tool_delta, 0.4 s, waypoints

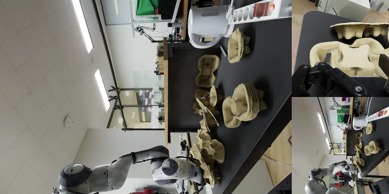R 1041 201 301, 80 53 29, 51 -33 -79, 82. Camera 298, 99 -11 -13, 11 99 0

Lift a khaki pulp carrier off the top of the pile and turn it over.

R492499506500498502444
